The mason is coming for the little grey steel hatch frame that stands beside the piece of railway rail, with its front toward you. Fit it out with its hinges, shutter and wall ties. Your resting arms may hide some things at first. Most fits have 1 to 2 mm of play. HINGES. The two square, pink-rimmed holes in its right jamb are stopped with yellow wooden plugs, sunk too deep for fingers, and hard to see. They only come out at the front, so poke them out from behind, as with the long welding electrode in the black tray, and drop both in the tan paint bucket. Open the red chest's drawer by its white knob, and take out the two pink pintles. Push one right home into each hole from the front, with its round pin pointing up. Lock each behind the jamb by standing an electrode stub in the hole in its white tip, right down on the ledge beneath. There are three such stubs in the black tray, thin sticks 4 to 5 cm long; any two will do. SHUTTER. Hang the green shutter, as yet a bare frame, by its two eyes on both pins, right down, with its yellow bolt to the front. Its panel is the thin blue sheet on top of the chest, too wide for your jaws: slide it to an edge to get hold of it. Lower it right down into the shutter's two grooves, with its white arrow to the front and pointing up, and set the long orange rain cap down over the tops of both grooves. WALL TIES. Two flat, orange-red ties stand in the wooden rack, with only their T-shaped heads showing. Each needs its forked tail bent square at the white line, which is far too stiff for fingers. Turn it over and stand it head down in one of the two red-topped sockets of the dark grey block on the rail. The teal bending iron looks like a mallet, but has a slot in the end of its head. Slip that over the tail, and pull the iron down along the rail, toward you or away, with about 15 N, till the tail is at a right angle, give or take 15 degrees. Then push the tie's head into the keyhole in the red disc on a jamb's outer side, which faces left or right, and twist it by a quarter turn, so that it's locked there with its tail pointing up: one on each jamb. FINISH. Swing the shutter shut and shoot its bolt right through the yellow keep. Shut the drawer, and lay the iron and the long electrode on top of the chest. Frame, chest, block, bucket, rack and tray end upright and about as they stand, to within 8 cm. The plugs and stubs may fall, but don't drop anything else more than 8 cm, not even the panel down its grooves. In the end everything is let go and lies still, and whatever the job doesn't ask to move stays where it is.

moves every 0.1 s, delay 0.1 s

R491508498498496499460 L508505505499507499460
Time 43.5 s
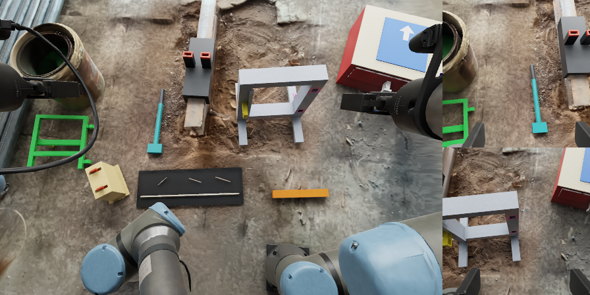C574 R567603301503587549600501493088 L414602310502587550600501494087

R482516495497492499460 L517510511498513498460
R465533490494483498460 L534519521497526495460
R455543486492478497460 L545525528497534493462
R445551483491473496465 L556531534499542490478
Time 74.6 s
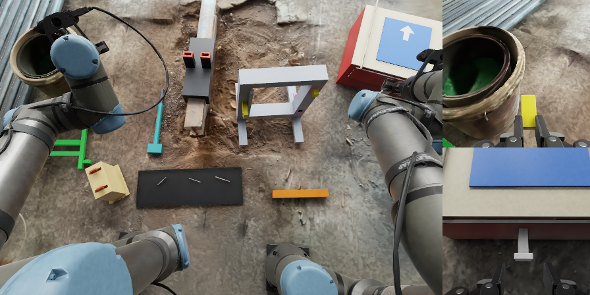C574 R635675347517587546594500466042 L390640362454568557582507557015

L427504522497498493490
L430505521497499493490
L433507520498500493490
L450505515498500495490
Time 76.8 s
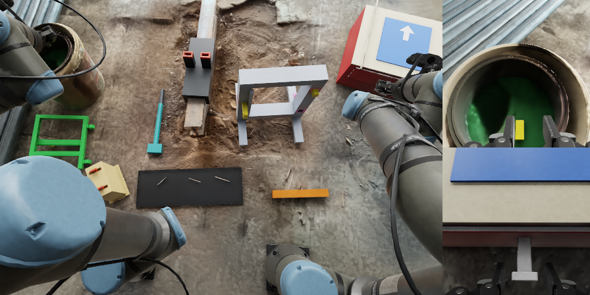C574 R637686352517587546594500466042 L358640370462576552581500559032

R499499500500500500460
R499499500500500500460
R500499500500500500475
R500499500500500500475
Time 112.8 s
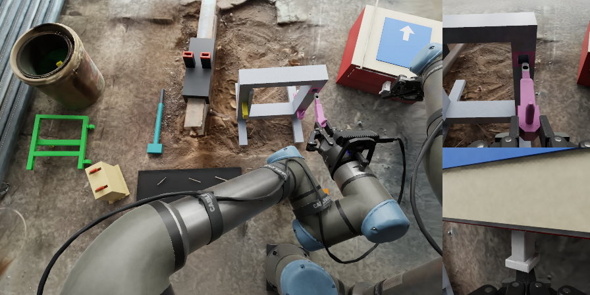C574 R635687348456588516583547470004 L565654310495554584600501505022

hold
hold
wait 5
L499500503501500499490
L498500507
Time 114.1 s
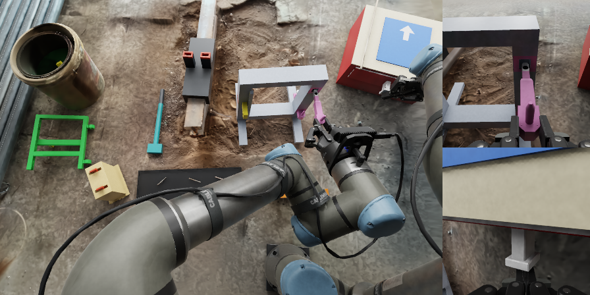C574 R635687348456588517583547470004 L564654313496553585600500505022

L499500511
L499500512
L499500511
L499500512
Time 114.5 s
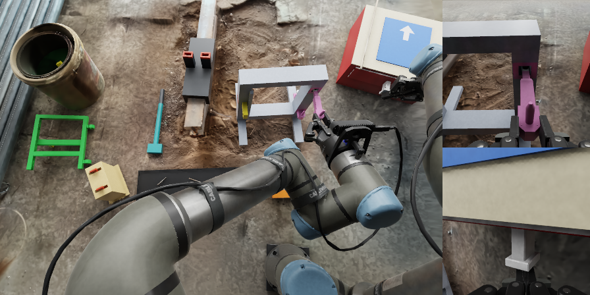C574 R635687348456588517583547470004 L564654317496553585600500505022

L499500511
L499500512
L499500511
L499500512
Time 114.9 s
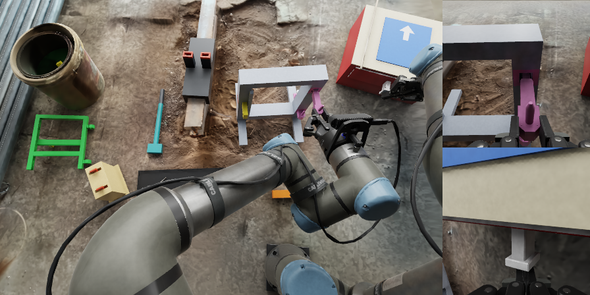C574 R635687348456588517583547470004 L564654320496553585600500505022

L499500511
L499500512
L499500511
L499500512
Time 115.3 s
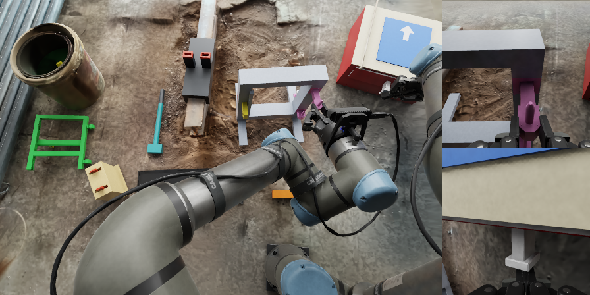C574 R635687348456588517583547470004 L564654324496553585600500505022

L499500511
L499500512
L499500510
L499500509
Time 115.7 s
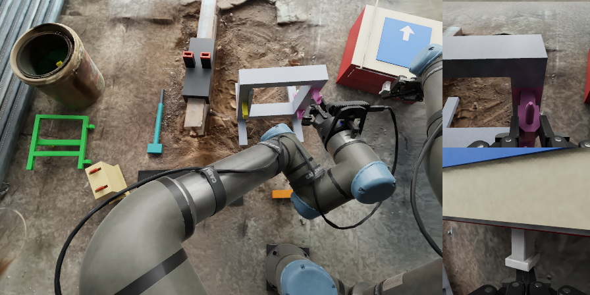C574 R635687348456588517583547470004 L563654328496553585600500505022

L499500508
L499501508
L499501507
L499501506
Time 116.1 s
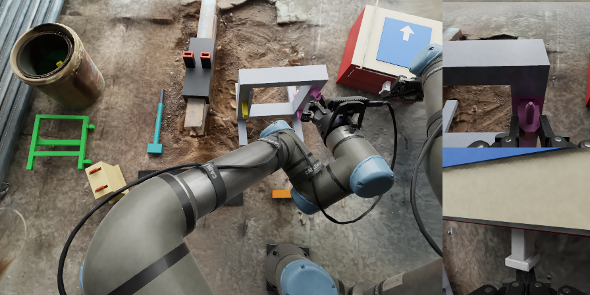C574 R635687348456588517583547470004 L563654331496553585600500505022

L499500504
L499500503
L499501502
L499501503
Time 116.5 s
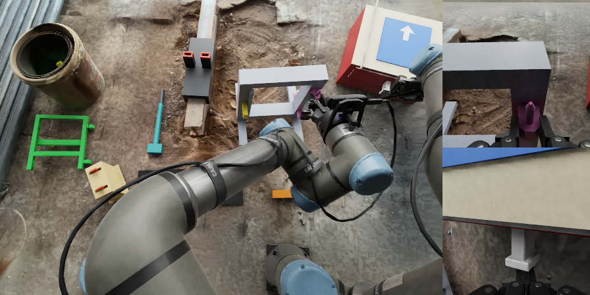C574 R635687348456588517583547470004 L563654332496553585600500505022

L499501503
L500501502
L500501501
hold
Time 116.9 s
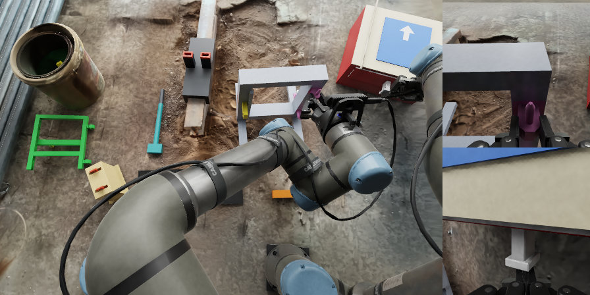C574 R635687348456588517583547470004 L563654332496553585600500505022

L500500500
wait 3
R499489498 L500500500500500500517
R498477496 L500500500500500500517
R494462494500499500514 L500494490500500500517
R491455495501499500513 L501488481500500500510
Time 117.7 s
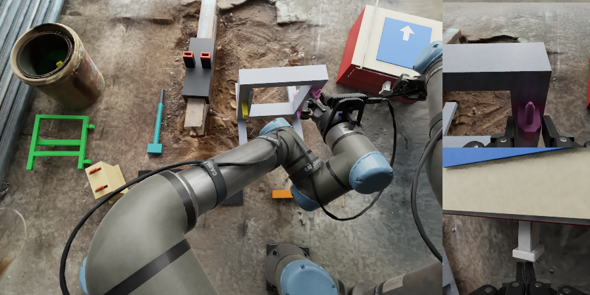C574 R634682347456588516583547470004 L563654332495553585600500505034

R475453500504497500512 L498481470499499498500
R460454506507495500500 L495479467499498496500
R444457511509492501500 L476485470496493489500
R439458513510492501500 L460492477493489484500
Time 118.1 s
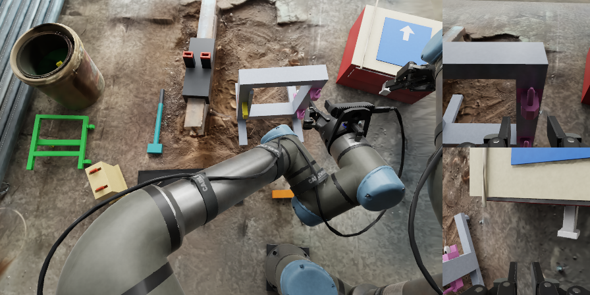C574 R624665347455587519584548476017 L562648322496554584600497507039

R433460515511491502500 L438501486490482479500
R432462515511491503500 L429506492490479478500
R431464515511489503500 L422511497490475478500
R431466514511489503500 L423512500491474480500
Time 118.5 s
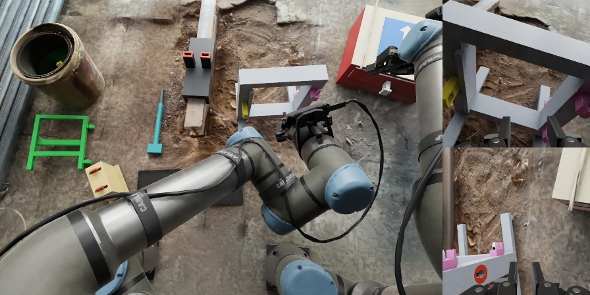C574 R600651352451583525585553493017 L540649317493565576592475530039

R429468513511489503500 L423513501492471481500
R428470512511489504500 L423514502493470482500
R425475509510488504500 L422515502495467481500
R424479506509488504500 L422514502496466482500
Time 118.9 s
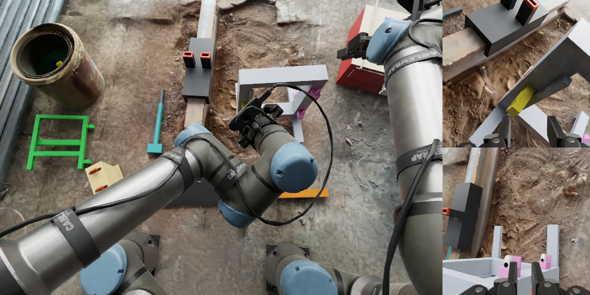C574 R575639356443577529582556512017 L513654317484575565566460563039

R422490502507488503500 L422514501498463482500
R422496501506488503500 L423514501499462482500
R421503500508489502500 L423514501500459482500
R422504501510490502500 L424514500501459482500
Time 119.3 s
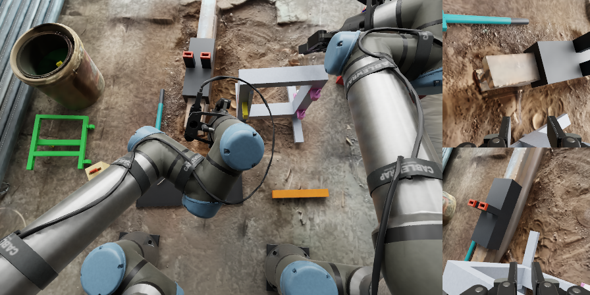C574 R547635357436572527577557530017 L484659318474581553520451585039

R422502497511491503500 L425513500502458483500
R422498495510492504500 L427514499502458484500
R424491485508491507500 L429513499503457485500
R426486478506490508500 L430513498504457486500
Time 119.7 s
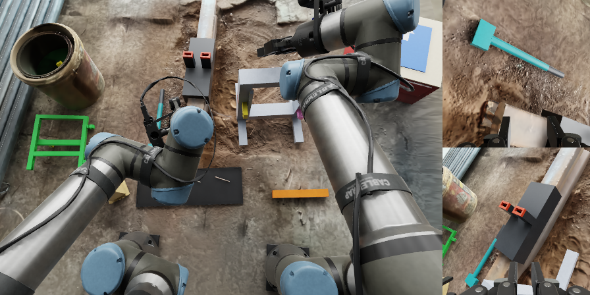C574 R519635356430566529570555546017 L457664318468586539464451579039

R437485460501490508500 L431512498505456487500
R444488448497491506500 L432512498505456488500
R456499437497492501500 L433511498506456488500
R461508434499492497500 L434511497506457489500
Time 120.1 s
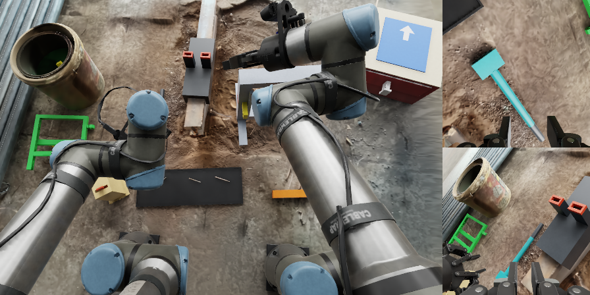C574 R496631341422559521559560554017 L432669317464590525421457543039

R469525435502492492500 L434511496507456490500
R471535438504491491500 L434512496506456491500
R475547444507489490500 L434512496507456491500
R476552448509488490500 L434511497507456492500
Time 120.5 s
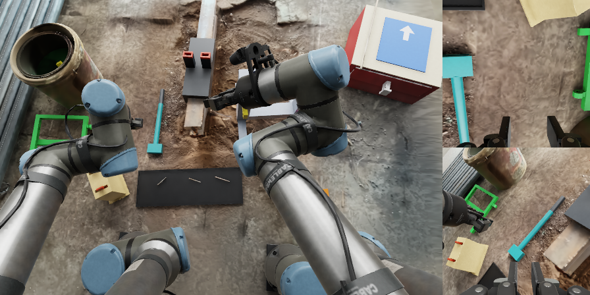C574 R485640318426565515558553562017 L407673316466593513406467490039

R478556451510487489500 L433511496508455492500
R479557451511486489500 L432511497508455493500
R481558452511485489500 L431511496508456493500
R482560453512485490500 L431511497508456494500
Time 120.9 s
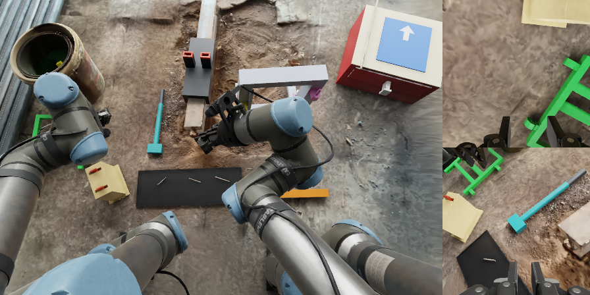C574 R477660299433573512553536577017 L383677314471595503425479438039

R484561455514484489500 L429511496508456494500
R486563455515483489500 L428511496508456494500
R491557463515485489500 L429511496509458495500
R495551470515487491500 L432511496508459495500
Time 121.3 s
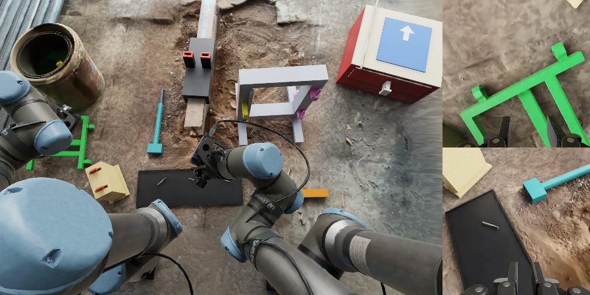C574 R472682283441579513539514591017 L357681313477597499468491406039

R498539483510492494500 L448509497507469497500
R499533490506495496500 L461506498504478498500
R499526498 L483503499502490499500
R500524498 L492500500501496499500
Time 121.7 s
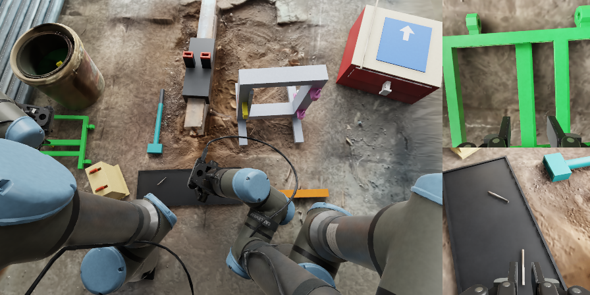C574 R471696277445582517530501595017 L339684312482598498504499400039

R500514500
R500507499
hold
hold
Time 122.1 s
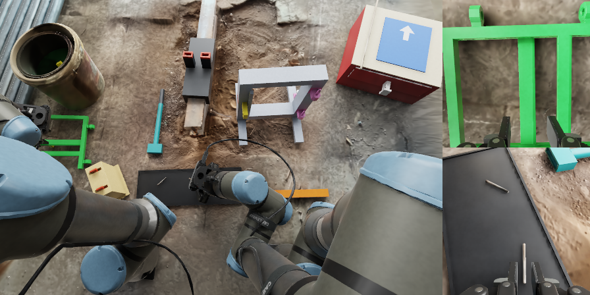C574 R471701276445582517530500595017 L338684312483598499506500400039

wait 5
R500501500
R500501500
R501502501
R501503501
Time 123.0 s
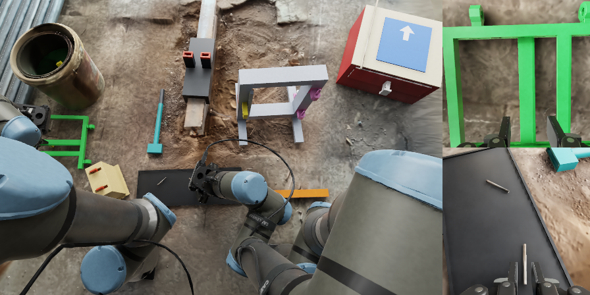C574 R471701276445582517530500595017 L338684312482598499506500400039

R501503501
R500503500500499500500
R500503500
R500503500
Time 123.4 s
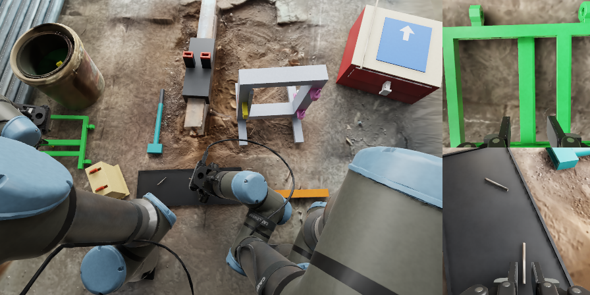C574 R471702277445582517530500596017 L338684312482598499506500400039

R500502500
R500502500
R501502500
R501502500
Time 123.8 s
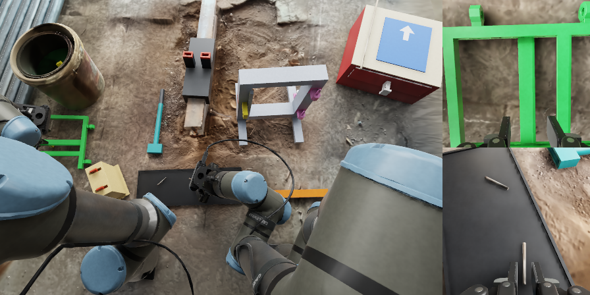C574 R471703277445582517529500596017 L338684312482598499506500400039

hold
R501502499
hold
R501502499
